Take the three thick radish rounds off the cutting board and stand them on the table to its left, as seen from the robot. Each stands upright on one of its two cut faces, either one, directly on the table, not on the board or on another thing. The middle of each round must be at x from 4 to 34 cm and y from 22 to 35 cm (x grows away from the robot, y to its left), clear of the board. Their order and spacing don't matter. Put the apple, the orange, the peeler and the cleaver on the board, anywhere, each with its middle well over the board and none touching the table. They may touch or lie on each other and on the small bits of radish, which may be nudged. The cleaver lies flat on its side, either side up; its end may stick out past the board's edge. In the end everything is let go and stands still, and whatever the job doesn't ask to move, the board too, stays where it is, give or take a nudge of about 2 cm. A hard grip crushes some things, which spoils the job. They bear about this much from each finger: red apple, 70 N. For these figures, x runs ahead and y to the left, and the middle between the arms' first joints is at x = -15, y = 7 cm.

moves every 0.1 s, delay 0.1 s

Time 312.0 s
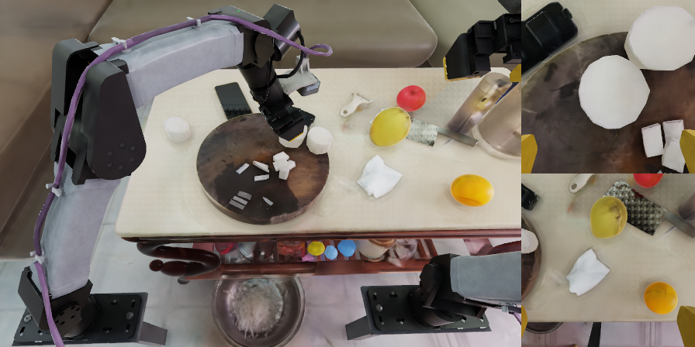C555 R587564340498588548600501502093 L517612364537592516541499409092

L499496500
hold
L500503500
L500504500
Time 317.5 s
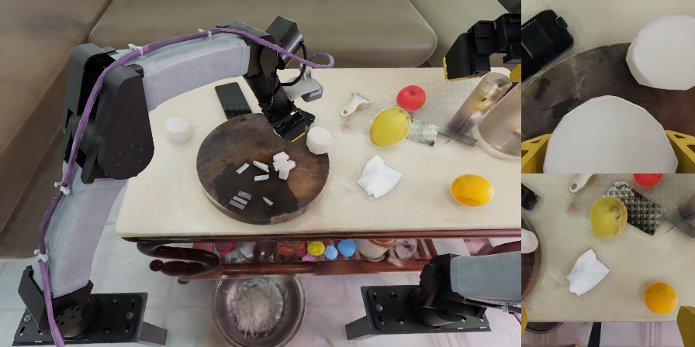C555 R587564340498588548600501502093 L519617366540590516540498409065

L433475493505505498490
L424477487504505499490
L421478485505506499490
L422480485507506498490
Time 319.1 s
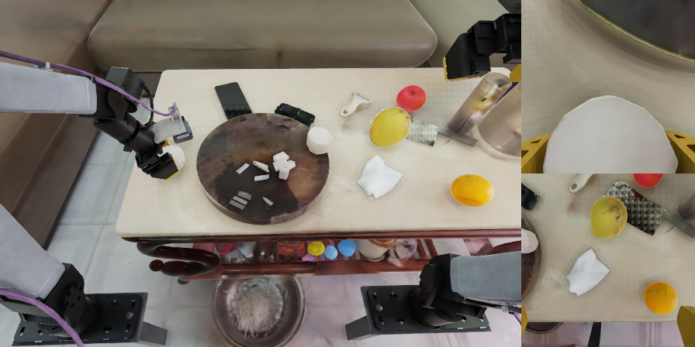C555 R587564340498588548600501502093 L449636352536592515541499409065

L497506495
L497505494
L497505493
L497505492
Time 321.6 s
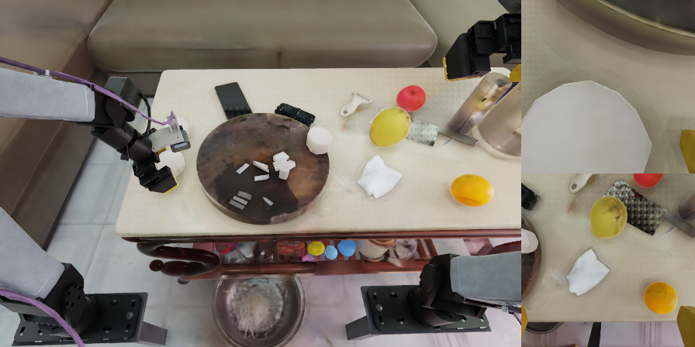C555 R587564340498588548600501502093 L448636346537592511540495408092

L513446512502493503500
L522457512500492504500
L539470512499490505500
L549474514499488505500
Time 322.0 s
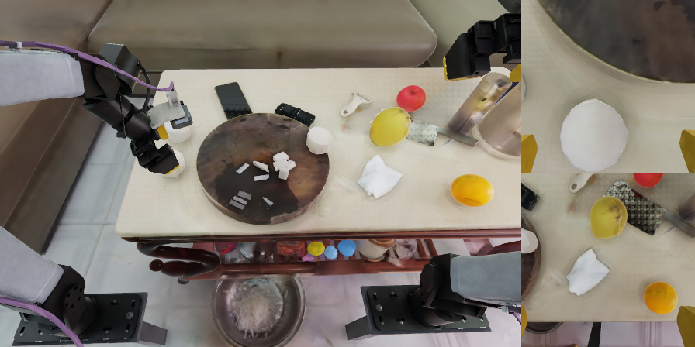C555 R587564340498588548600501502093 L454620349537592513543496410092

L562478518500486505500
L569483521500484505500
L573490520501482504500
L574493520502480504500
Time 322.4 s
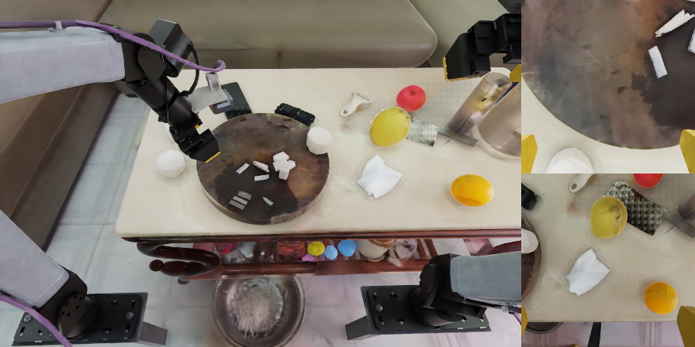C555 R587564340498588548600501502093 L477612350535593514547495412092

L574494519504478503500
L575494520505477502500
L575495517506477500500
L576496516507477499500
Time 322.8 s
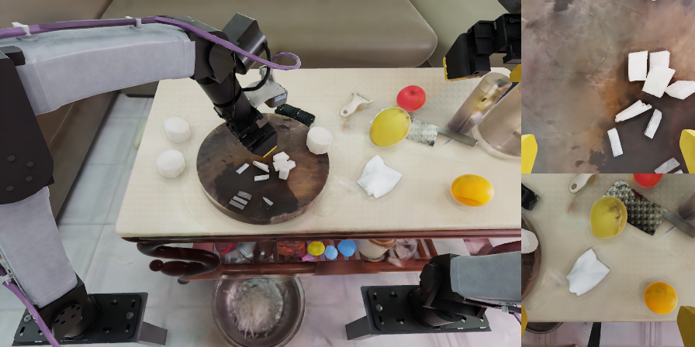C555 R587564340498588548600501502093 L503610351532593518557496418092

L569499514508479498500
L563501514509481497500
L548505515508486497500
L540506519508490496500
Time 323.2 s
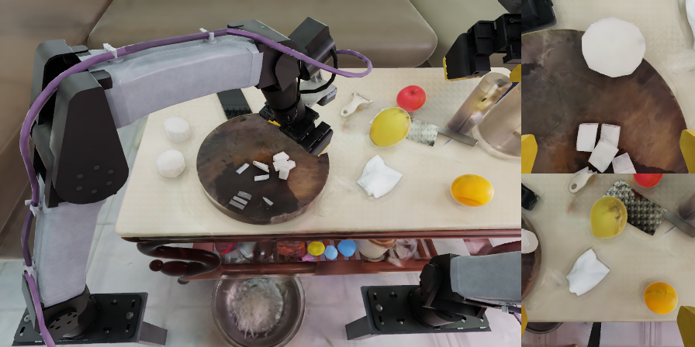C555 R587564340498588548600501502093 L526610350532591525566497425092

L524505519507492497500
L514503519507493498500
L509500517507494499500
L510499516507495499500
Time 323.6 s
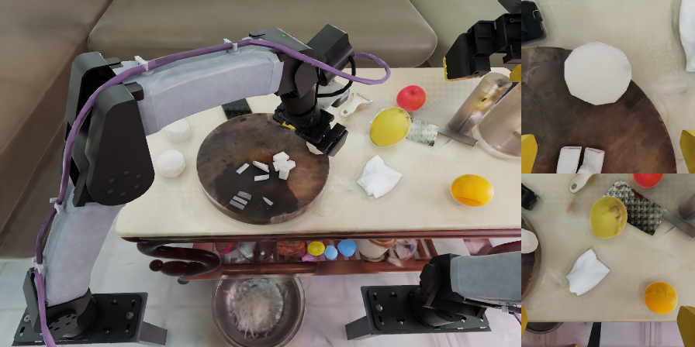C555 R587564340498588548600501502093 L531611351533591526569496428092

L510499516507496499500
L510500515507496499500
L507502512506497499500
L506500508505498499500
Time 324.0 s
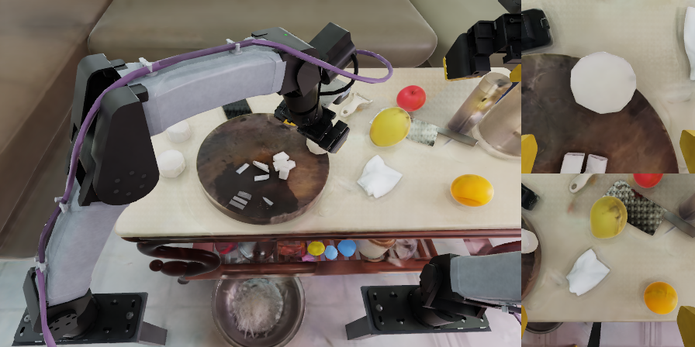C555 R587564340498588548600501502093 L532611353532590530571498430092

L506497506504499498500
L504497504
L503498503
L502499501
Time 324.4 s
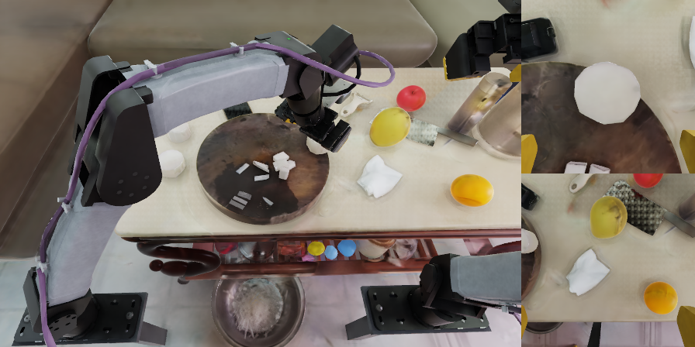C555 R587564340498588548600501502093 L533611355532589534572500431092

hold
hold
hold
L507509507501501498500
L515519515502501496500
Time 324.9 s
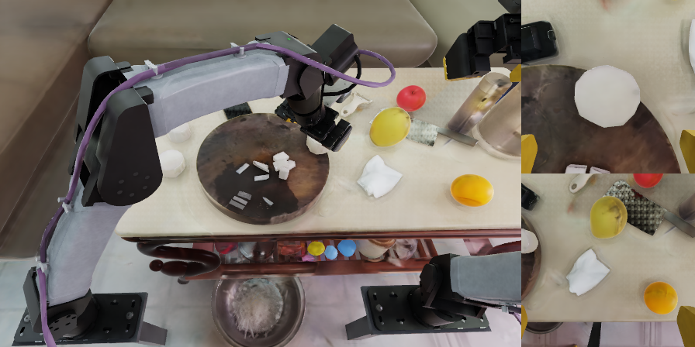C555 R587564340498588548600501502093 L534611355533588534572500431092

L518532519502501497500
L517540519
L510535512499501500500
L504526507498501502500
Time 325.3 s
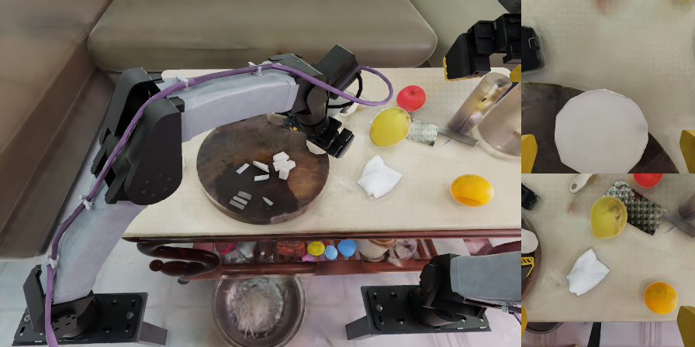C555 R587564340498588548600501502093 L539623359533588535572500431092

L501509504
L500500503
L498498501
L497499501
